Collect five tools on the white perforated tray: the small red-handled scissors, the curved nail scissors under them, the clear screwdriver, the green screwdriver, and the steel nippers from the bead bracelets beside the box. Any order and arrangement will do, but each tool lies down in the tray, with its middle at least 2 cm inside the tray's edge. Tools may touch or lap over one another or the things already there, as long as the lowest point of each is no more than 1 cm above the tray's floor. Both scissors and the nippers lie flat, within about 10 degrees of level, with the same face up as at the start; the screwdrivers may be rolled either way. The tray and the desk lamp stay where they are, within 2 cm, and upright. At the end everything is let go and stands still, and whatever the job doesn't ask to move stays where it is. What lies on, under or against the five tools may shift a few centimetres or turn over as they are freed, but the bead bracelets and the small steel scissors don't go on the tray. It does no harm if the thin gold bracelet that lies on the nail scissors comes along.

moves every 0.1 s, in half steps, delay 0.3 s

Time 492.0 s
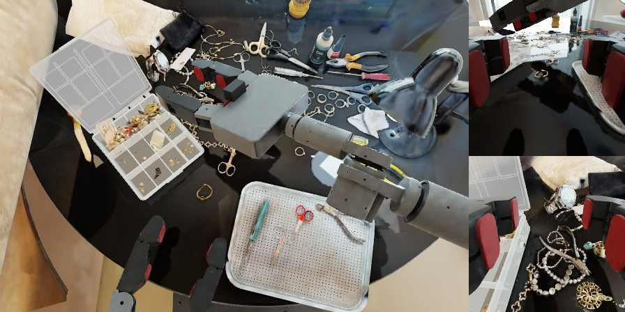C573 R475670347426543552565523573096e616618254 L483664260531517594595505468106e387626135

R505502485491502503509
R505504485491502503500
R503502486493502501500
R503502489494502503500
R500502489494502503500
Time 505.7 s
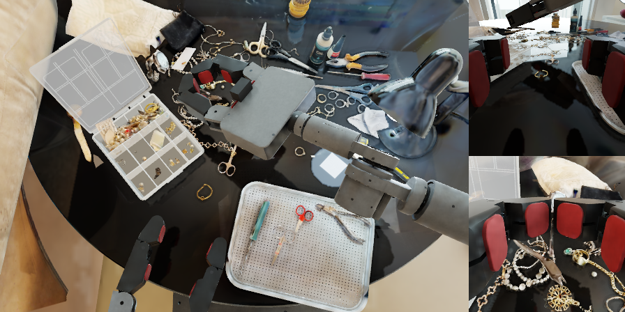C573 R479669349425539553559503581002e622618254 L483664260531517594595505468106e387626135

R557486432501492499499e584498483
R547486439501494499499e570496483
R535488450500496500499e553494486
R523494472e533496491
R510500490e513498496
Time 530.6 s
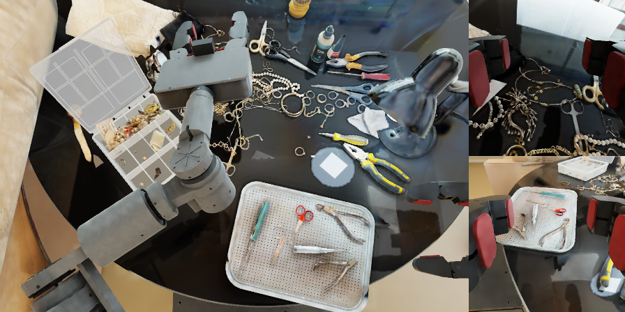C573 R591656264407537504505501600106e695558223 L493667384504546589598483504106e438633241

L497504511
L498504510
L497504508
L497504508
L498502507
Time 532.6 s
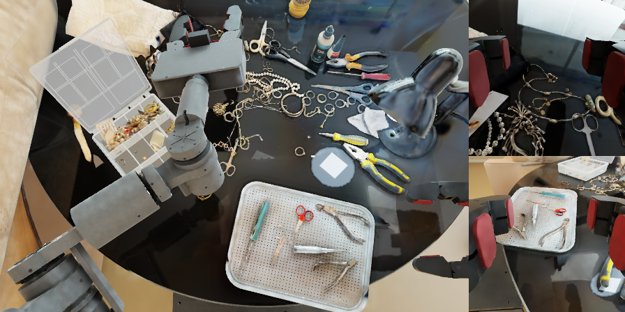C573 R591656264407537504505501600106e695558223 L490671392504546589598483505106e436627246

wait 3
L500502500
L500506500
L500506500
L500504500
L500504500
L500504500
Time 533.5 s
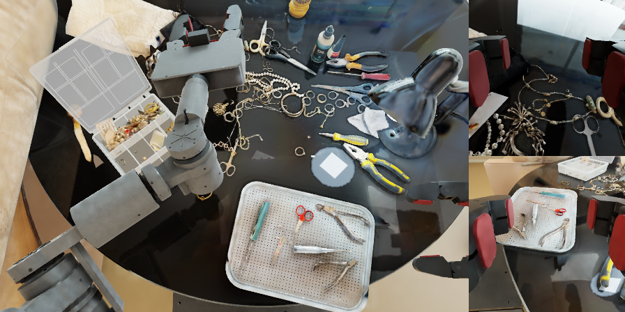C573 R591656264407537504505501600106e695558223 L490671393504546589598483505106e436627246

L500504500
L503504500
L500506500
L500504500
L500504500
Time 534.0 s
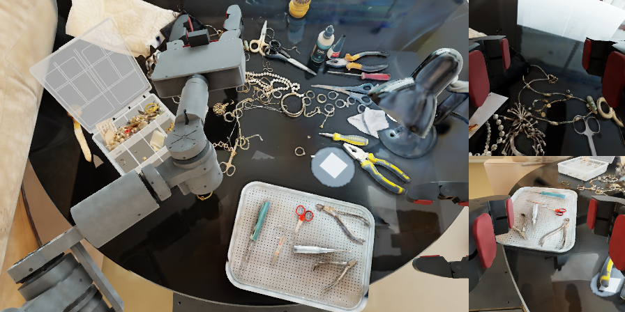C573 R591656264407537504505501600106e695558223 L490672393504545589598483505106e436627246

L500504500
L500506500
L500506500
L500504500
L500504500
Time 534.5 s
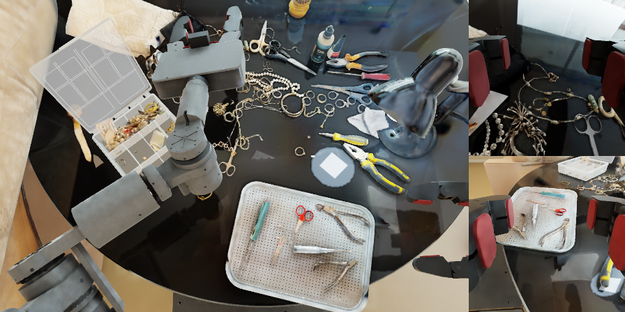C573 R591656264407537504505501600106e695558223 L490673393504545589598483505106e436627246

L500504500
L500504500
L500504500
L500504500
L500506500
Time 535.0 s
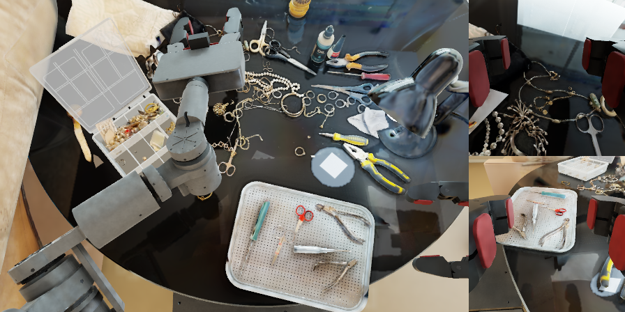C573 R591656264407537504505501600106e695558223 L490674393504545589598483505106e436628246

L500506500
L500504500
L500500500
hold
hold
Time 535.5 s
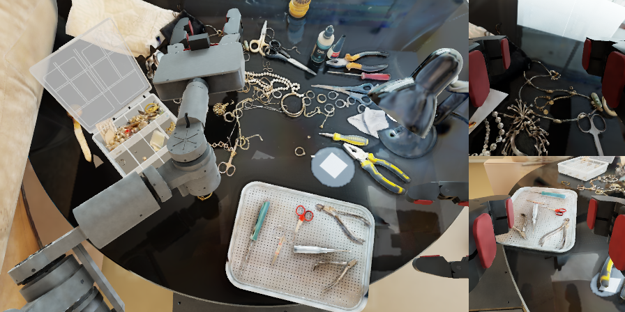C573 R591656264407537504505501600106e695558223 L490675393504545589599483504106e436628246

hold
L499500496
L497498489
L498498483
L495500480
L493500479
L495500477
L496490487
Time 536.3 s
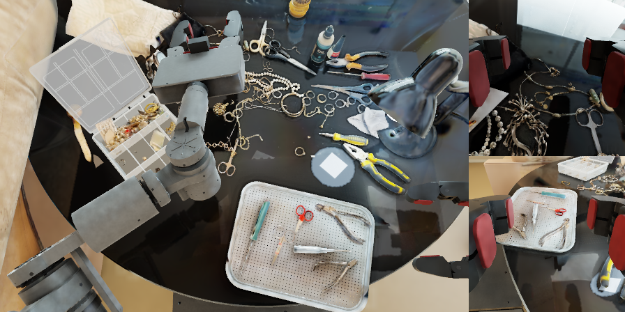C573 R591656264407537504505501600106e695558223 L490675391504545589598482505106e435630244

L497478497
L499470496
L499464493
L499468482
L502472470
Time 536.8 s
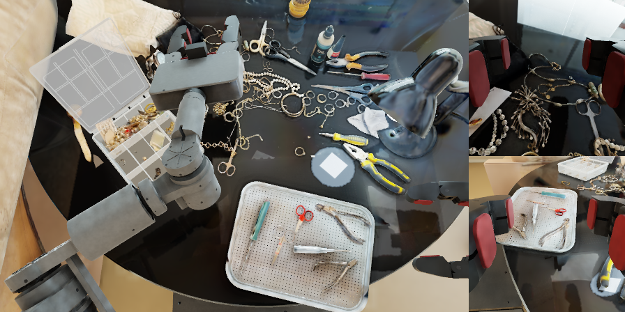C573 R591656264407537504505501600106e695558223 L489674387504546589598482505106e433632242

L502476470e505518482
L499484470e506518480
L498494483
L499498496
hold
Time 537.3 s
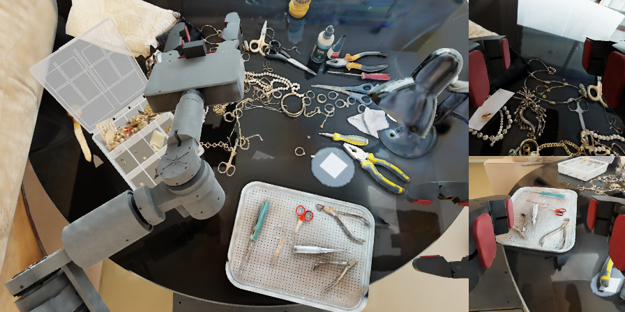C573 R591656264407537504505501600106e695558223 L489665382504545589598483504106e432633241

hold
L510496487501502504500e504506493
L538486456503508509500e519518476
L563470415503512511500e535532455
L566458384503512511500e549540436
L549450369501510510500e554542423
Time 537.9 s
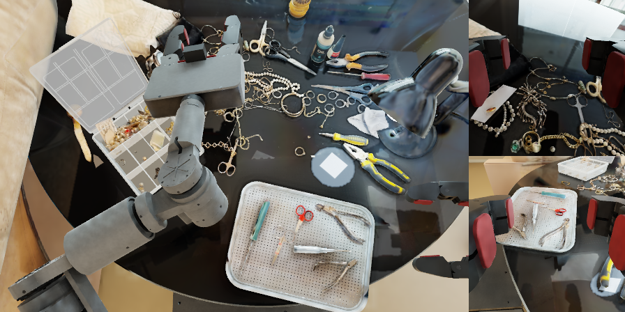C573 R591656264407537504505501600106e695558223 L490663377504545589599485504106e434636238

L522452370498504507500e555534419
L498458385496500501500e552526425
L482476409493498498500e538518436
L481486446e523510461
L491498479e507504485
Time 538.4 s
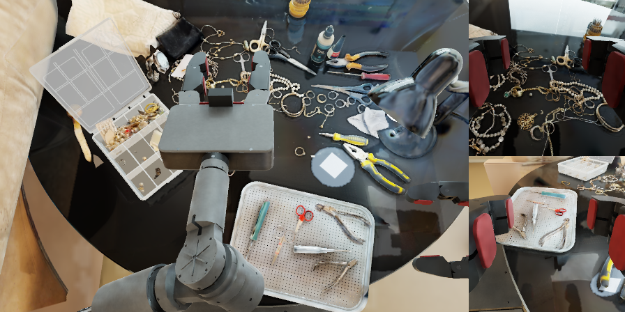C573 R591656264407537504505501600106e695558223 L503651346508544589600493495106e446644222

L497500497
hold
hold
hold
hold
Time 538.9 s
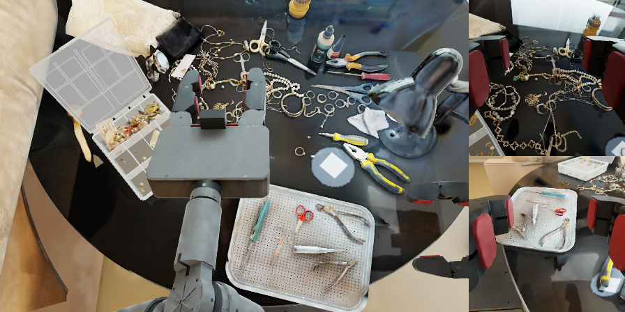C573 R591656264407537504505501600106e695558223 L500649336507547588600492496106e451647214

hold
hold
hold
hold
hold
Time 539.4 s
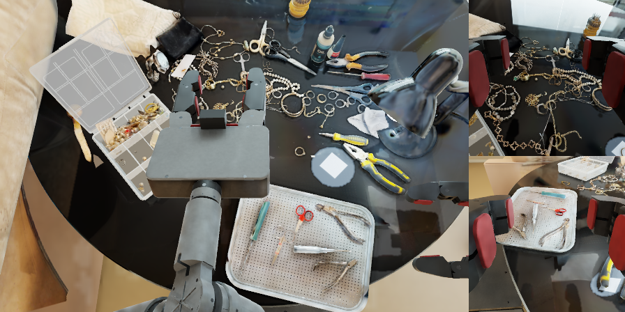C573 R591656264407537504505501600106e695558223 L500649336507547588600492496106e451647214

hold
hold
hold
hold
hold
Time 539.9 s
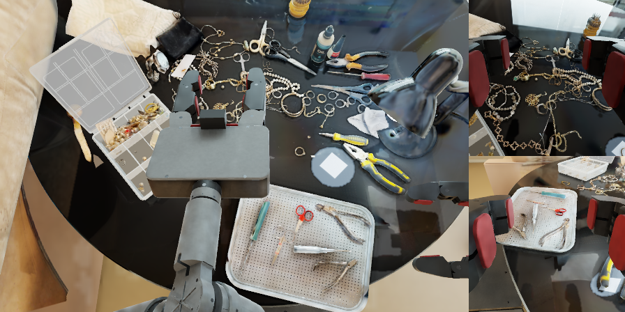C573 R591656264407537504505501600106e695558223 L500649336507547588600492496106e451647214

done
